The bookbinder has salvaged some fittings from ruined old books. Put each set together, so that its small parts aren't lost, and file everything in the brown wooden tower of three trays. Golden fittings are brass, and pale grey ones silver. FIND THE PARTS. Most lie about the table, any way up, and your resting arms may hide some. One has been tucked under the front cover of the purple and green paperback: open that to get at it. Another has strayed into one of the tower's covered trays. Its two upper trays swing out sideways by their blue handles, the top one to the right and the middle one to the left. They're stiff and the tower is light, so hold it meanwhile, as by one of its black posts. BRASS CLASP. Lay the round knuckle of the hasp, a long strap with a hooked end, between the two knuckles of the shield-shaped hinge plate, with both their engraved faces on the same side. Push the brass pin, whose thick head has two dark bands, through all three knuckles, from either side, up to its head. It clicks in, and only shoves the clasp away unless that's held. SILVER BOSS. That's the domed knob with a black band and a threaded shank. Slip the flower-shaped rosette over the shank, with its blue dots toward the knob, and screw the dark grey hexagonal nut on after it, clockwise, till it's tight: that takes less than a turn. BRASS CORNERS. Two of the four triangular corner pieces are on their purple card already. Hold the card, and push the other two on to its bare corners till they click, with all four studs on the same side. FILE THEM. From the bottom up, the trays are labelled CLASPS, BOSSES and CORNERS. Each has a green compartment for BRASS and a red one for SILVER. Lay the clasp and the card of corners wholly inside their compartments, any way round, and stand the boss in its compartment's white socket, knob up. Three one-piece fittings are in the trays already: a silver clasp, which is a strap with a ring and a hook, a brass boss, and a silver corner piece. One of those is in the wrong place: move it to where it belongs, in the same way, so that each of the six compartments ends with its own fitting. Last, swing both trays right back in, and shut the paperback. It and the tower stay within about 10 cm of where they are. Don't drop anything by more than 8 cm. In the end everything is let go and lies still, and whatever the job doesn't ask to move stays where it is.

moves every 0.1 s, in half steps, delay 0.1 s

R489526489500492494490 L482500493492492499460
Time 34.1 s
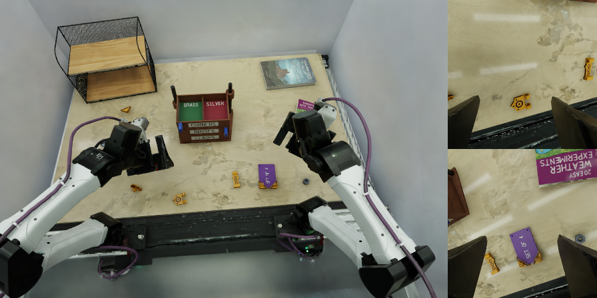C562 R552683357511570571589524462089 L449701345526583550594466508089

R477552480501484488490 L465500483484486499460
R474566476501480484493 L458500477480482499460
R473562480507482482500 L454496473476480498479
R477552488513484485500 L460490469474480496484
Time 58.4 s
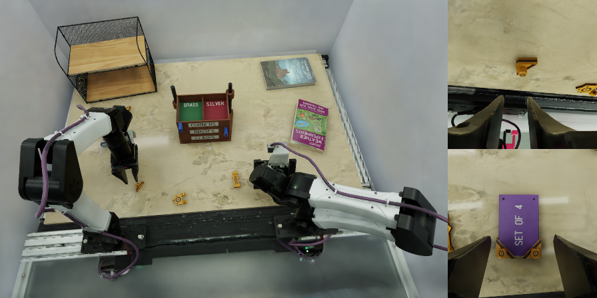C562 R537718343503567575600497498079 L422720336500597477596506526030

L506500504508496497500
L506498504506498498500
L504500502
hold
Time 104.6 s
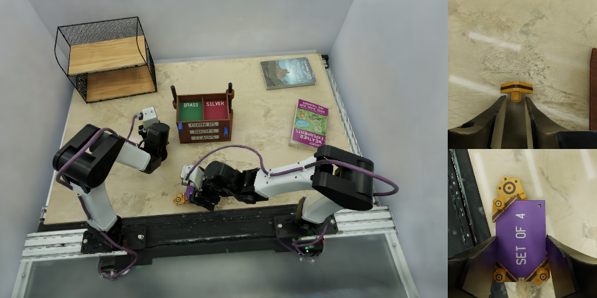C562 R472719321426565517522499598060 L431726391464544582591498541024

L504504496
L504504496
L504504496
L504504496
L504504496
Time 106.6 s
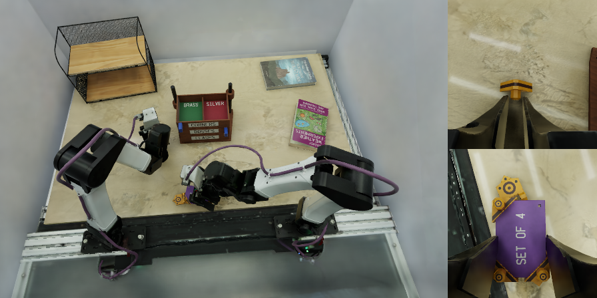C562 R472719321426565517522499598060 L431726391463543583591498541018

L495500508
L495500512
L495500512
L495500512
L495500510
L497500510
L497500510
L497500510
L495500512
L495500510
L495500510
L497500510
L497500510
L495500510
L495500510
L497496508
L500490504
L497490508
L495492510
L495494510
L495496510
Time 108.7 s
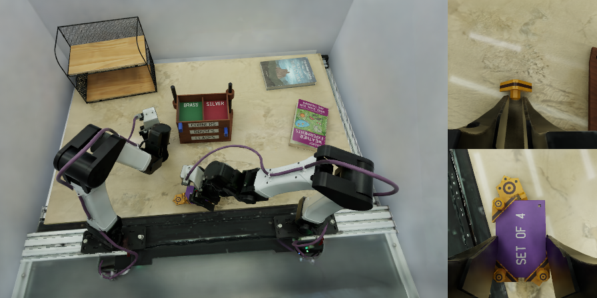C562 R472719321426565517522499598060 L431726391463543582591498541018

L495498510
L495500510
L497500510
L497500510
L497500510
L495500510
L495500510
L495500510
L497500510
L497500510
L495500510
L495500510
L495500510
L497500510
L497500510
L497486508500500500505
L498474506500500500505
L497474508
L499476510
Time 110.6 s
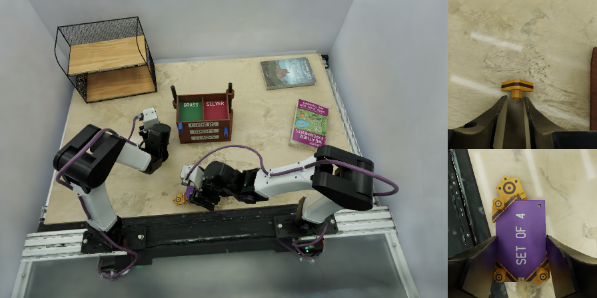C562 R472719321426565517522499598060 L431726390463544582591500542022

L501482514
L501488516
L501492516
L501494516
L501496516
L501498516
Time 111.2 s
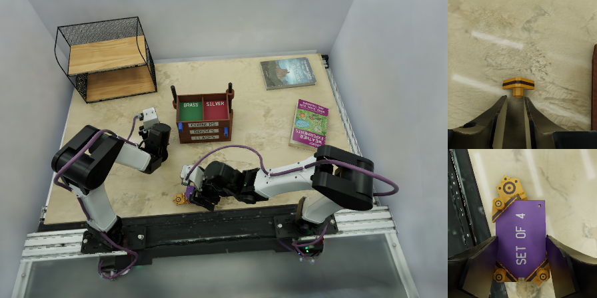C562 R472719321426565517522499598060 L431726390463544581591500542022

L501500516
L501500514
L501500514
L501500512
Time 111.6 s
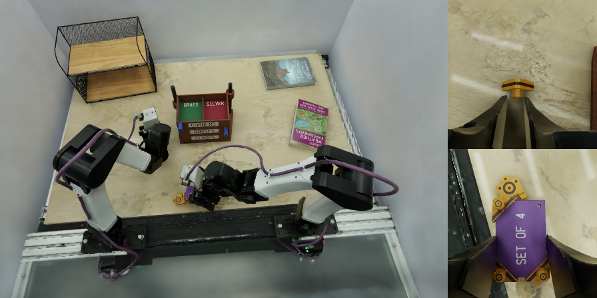C562 R472719321426565517522499598060 L431726390462543582591500542022

L501500512
L501500512
L501500512
L501500512
L501500512
L501500512
L501500512
L501500512
L501500512
L501500512
L499492508
L498482506500500500500
L499486510
L499490514
L501488516
L499488516
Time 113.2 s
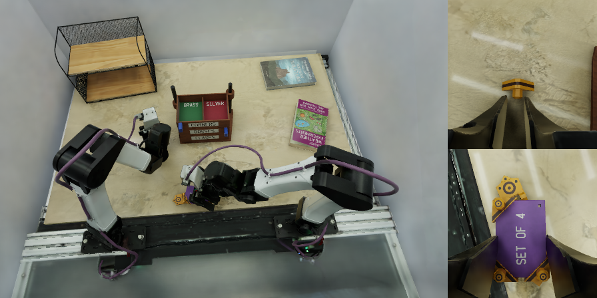C562 R472719321426565517522499598060 L431726390462544582591500542022

L501488514
L501488514
L499488514
L499488514
L499488514
L499488514
L499488514
L501488514
L501488514
L499488514
L499488514
L499488514
L499488514
L499480516
L499472518
L499464520
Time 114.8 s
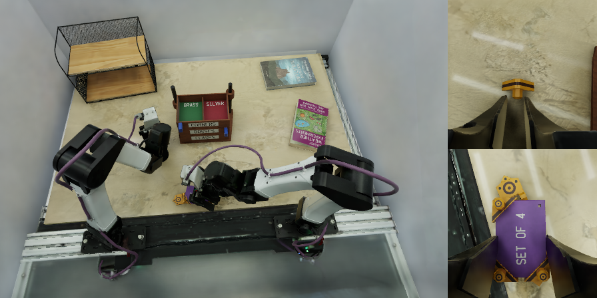C562 R472719321426565517522499598060 L431726390462544581591501542022

L499458520
L499458520
L498458522506500496500
L500458526510500497500
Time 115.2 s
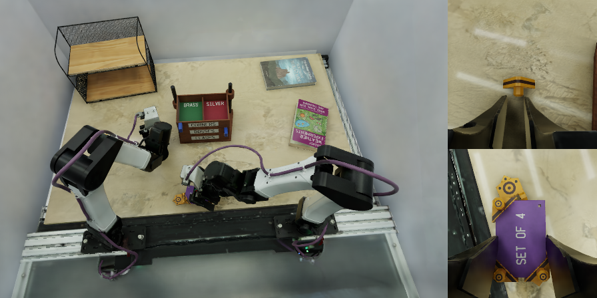C562 R472719321426565517522499598060 L431726389462547580591504541022

L500458528512500495500
L502458528512500495500
L500458528512500495500
L502460528512498495500
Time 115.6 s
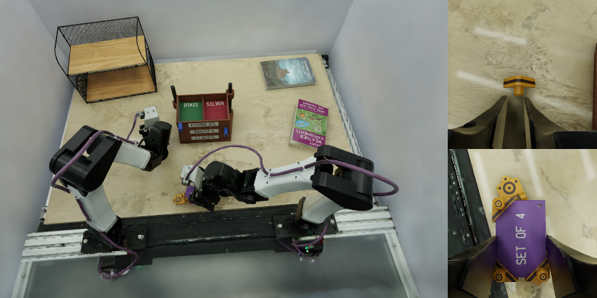C562 R472719321426565517522499598060 L431726389463548579592505540022

L502462524512498497500
L502462524514496495500
L502464524516496495500
L504464524517496493500
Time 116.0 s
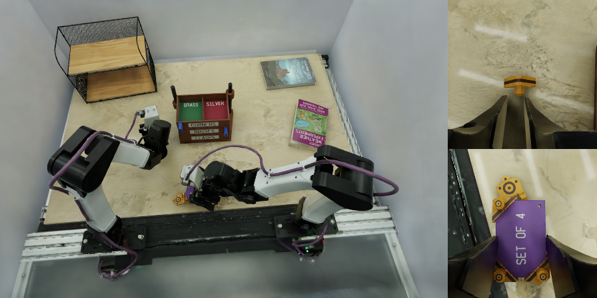C562 R472719321426565517522499598060 L430726389463550579592506539022

L506466525517496493500
L508468523517496493500
L507474519514498495500
L503484510510498497500
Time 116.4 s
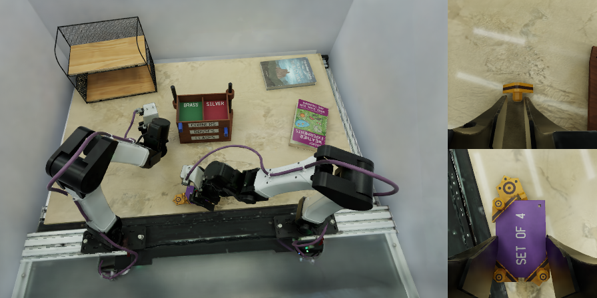C562 R472719321426565517522499598060 L431722392464547581592502540022

L500494504506498498500
hold
L496504498
L496506496
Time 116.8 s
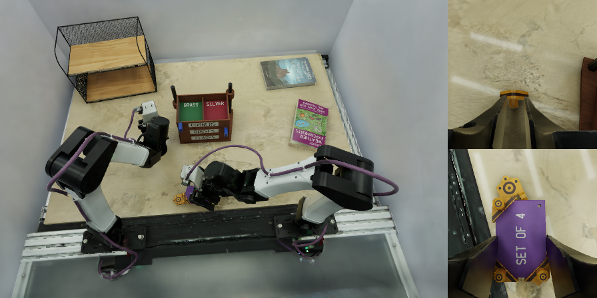C562 R472719321426565517522499598060 L431720393464544582591500541022

L498508494
L498508494
L498508494
L496508494
L498508494
L498508494
L497516492494500502500
L497524490492500503500
L497526490492500503500
L497530488490500505500
L493536487490500505500
L493538487488500505500
L491542485488500505500
L493540485488500505500
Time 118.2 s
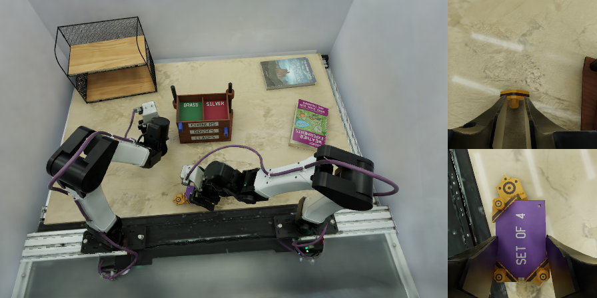C562 R472719321426565517522499598060 L431722393463544582591501541022

L495538486488500505500
L495536486488500505500
L495534488490500505500
L495530488490500505500
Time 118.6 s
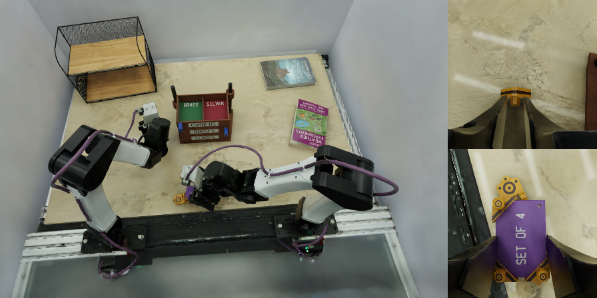C562 R472719321426565517522499598060 L431723392463545581591502541022

L495528490492500503500
L497526490492500503500
L495526490492500503500
L497522490492500503500
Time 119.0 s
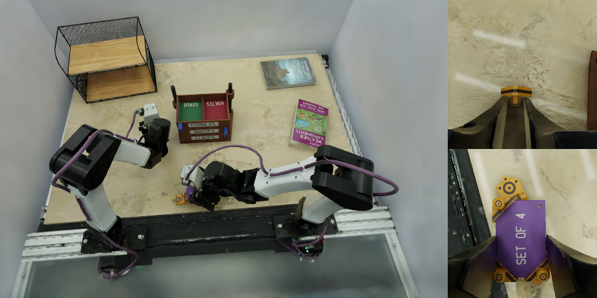C562 R472719321426565517522499598060 L430725392462546580591503541022

L497516492494500502500
L498508494
L498508496
L498508496
L498508494
L500508494
L500508496
L498508496
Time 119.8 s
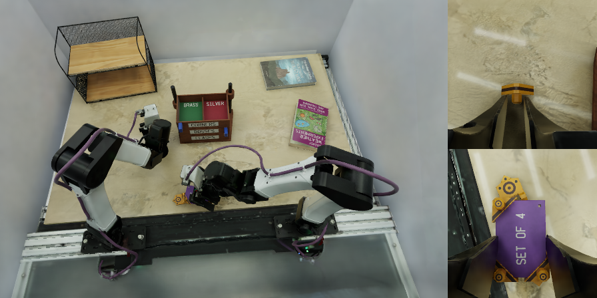C562 R472719321426565517522499598060 L430726392462547580591504541022

L498506496
L500506496
L500506496
L500506496498500502479
L500506496498500502479
L498506496498500502486
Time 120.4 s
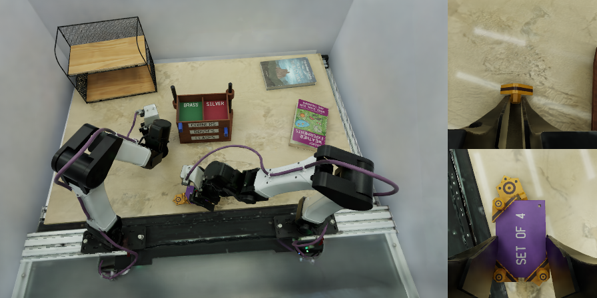C562 R472719321426565517522499598060 L430726392462547580591503541012

L496506496498500502490
L496506496498500502490
L498506496498500502490
L497486492494500500490
L493466485488500497490
L486458473479498490490
L481454462469498484490
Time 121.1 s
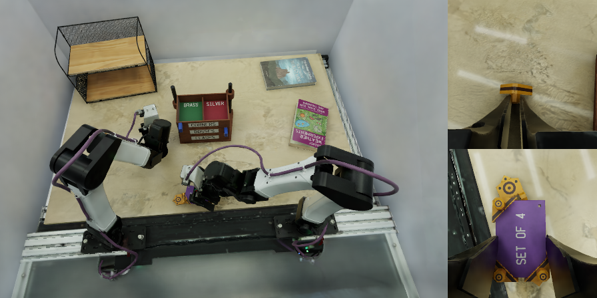C562 R472719321426565517522499598060 L429726389462552576591507541012

L481456462464496475490
L485454463464494469490
L499454464464494465490
L509452463467494463490
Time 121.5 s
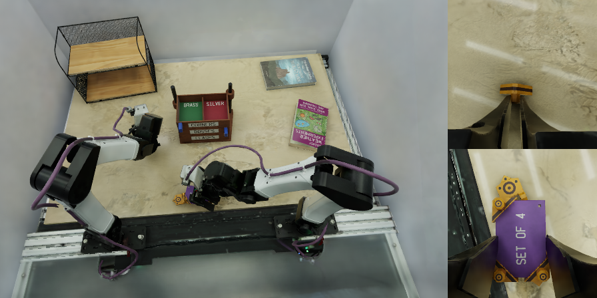C562 R472719321426565517522499598060 L423726380463572559590511543012

L525454464467494461490
L535454464469492462490
L549454465471492462490
L555456466471490464490
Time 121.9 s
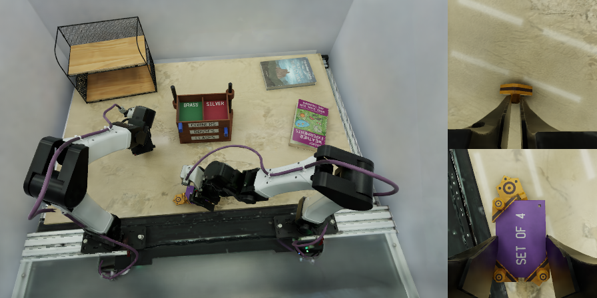C562 R472719321426565517522499598060 L424726370472589537589511544012

L558458468471490464490
L560464468469488464490
L561472466467488463490
L561474464466488465490
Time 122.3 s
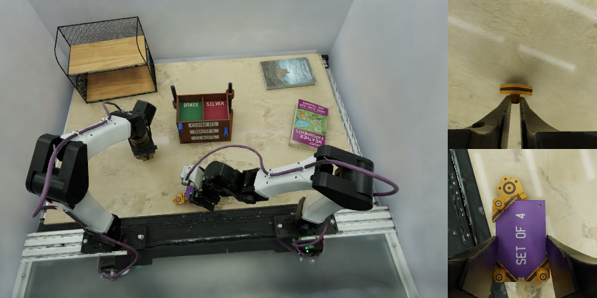C562 R472719321426565517522499598060 L430725361482597514588509546012

L565472467466488465490
L570470471468488466490
L582470472469488464490
L592470473467486463490
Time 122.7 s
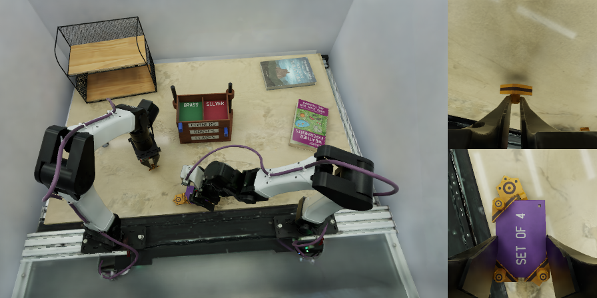C562 R472719321426565517522499598060 L436726352494599491587510549012

L604470475467488463490
L612470478468488466490
L593470489478490470490
L585470492484490473490
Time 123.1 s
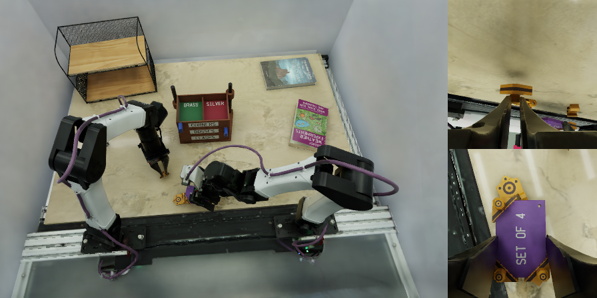C562 R472719321426565517522499598060 L448726344505595469586511550012

L574468497488490475490
L572470501490490477490
L570472503491492479490
L556474508497494482490
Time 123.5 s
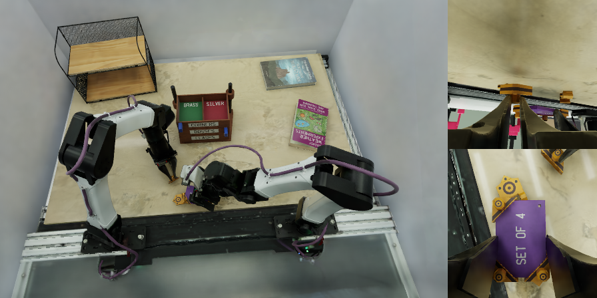C562 R472719321426565517522499598060 L455726341512591460585512552012

L549474510501494484490
L543476509505496484490
L544478507505496486490
L546478503505498486490
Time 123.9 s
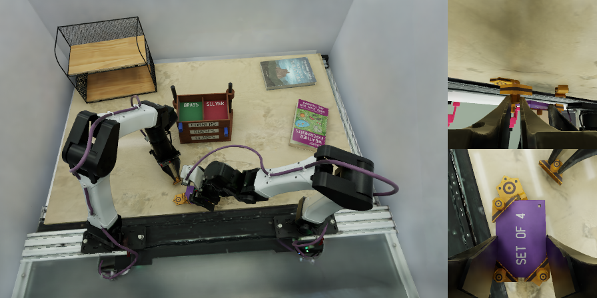C562 R472719321426565517522499598060 L458725340516589457584511554012

L548480499503500488490
L548480496503500488490
L546482497503502488490
L540484499505502488490
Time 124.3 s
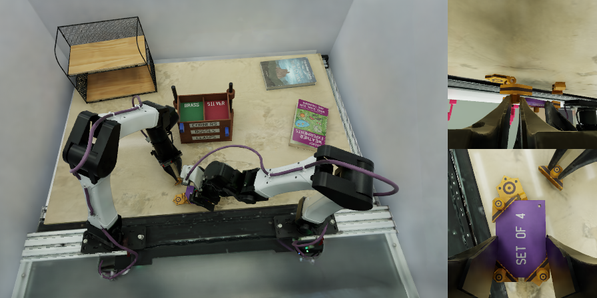C562 R472719321426565517522499598060 L460725339517588457583511555012

L536484501505502488490
L532486502505502490490
L532486502505502490490
L532486502507502490490
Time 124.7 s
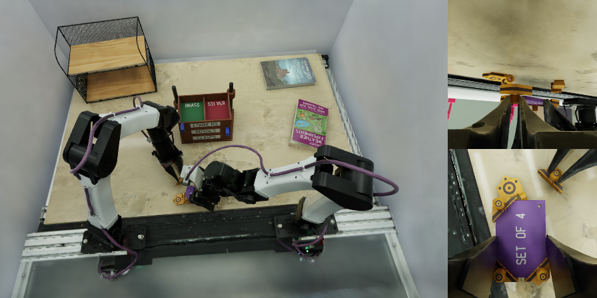C562 R472719321426565517522499598060 L461724339518588456583510555012

L528488504507502490490
L522490508507502492490
L513492513506500494490
L507494515506498496490
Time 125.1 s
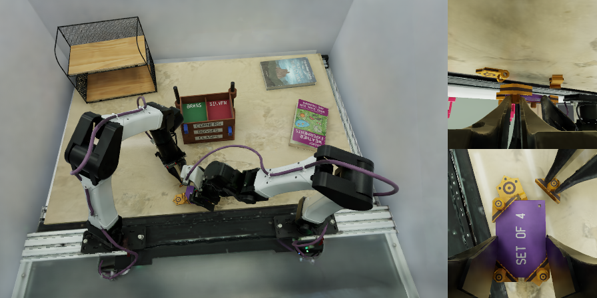C562 R472719321426565517522499598060 L464723337520587455584508553011

L503494514506498496490
L501496514506498498490
L499496514506498498490
L497494510
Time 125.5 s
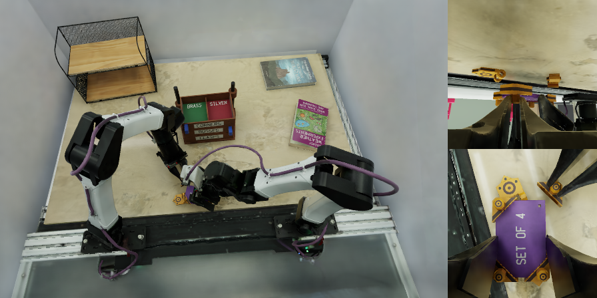C562 R472719321426565517522499598060 L465723338521588457584506553011

L496496506
L494496504
L494496504
L494496504
L496496502
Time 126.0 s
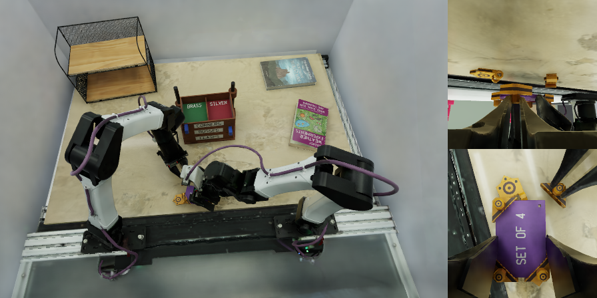C562 R472719321426565517522499598060 L465723339521588458584505554011

L496498500
L496500500
L496500500
L496502498
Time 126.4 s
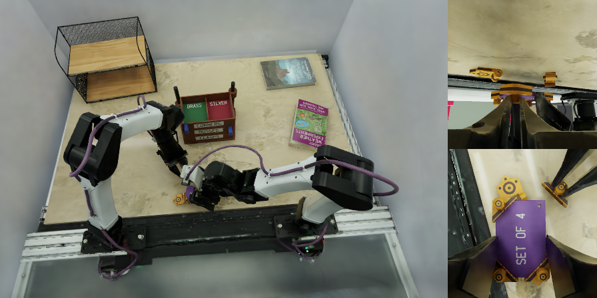C562 R472719321426565517522499598060 L465723339521589459584505554011

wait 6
L501500490492498499490
L501500484486496499490
L503498480480494499490
L503500482482494497490
L505502486484494497490
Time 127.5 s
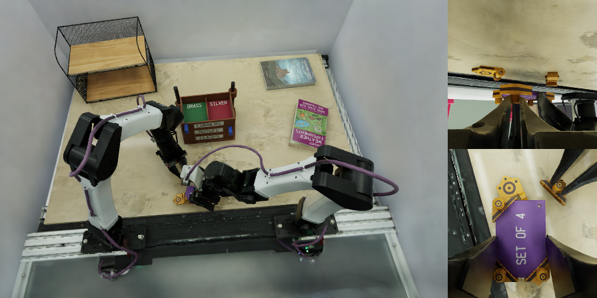C562 R472719321426565517522499598060 L465722338521587456584507554011

L505504490488496497490
L505506490488496497490
L505506490488498497490
L505506490490498497490
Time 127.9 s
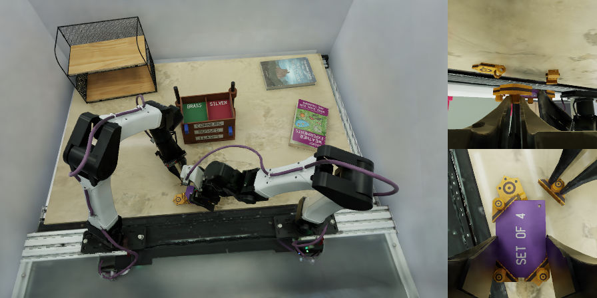C562 R472719321426565517522499598060 L465722338522587456583507555011

L505506490490498499490
L502506494492498499490
L502504496
hold
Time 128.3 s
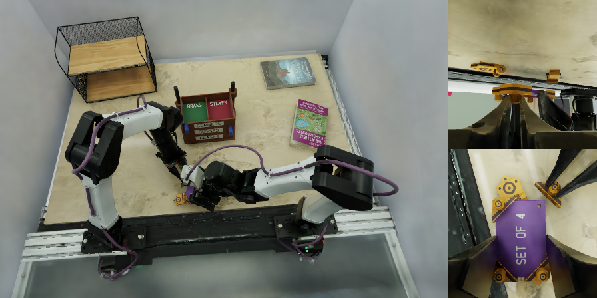C562 R472719321426565517522499598060 L465722337523585452583508556011

hold
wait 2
L504502494500504502490
L511502487500508502490
L509502489500506502490
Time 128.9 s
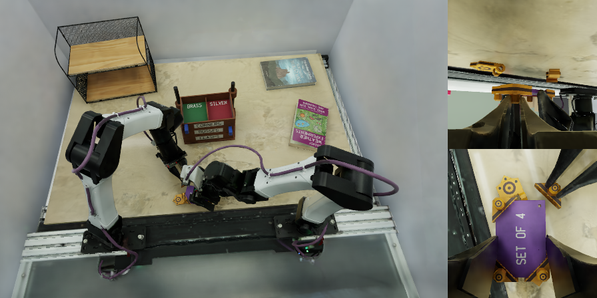C562 R472719321426565517522499598060 L465722336524584452582509556011

L509502491502506500490
L509502491502506500490
L509502491502506500490
R498496506502502502490 L516502479498504500490
R495492510504504502490 L520502467496500500490
R491488513506504504490 L525500460
R489484517506506506490 L525500454494502498490
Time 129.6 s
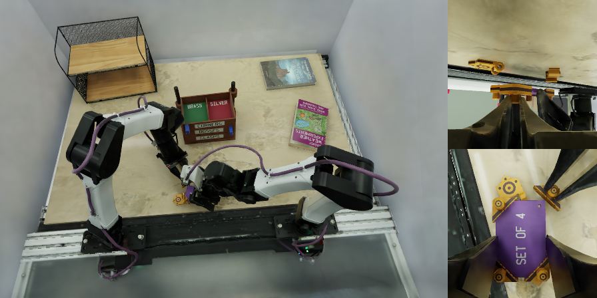C562 R472719321426565517522499598060 L467722336524584452582509557011

R487482517505506508490 L519498457494502498490
R482478521507506511490 L519494455492504497490
R478474520509506513490 L520492451490504497490
R478474520509506513490 L519490453490504495490
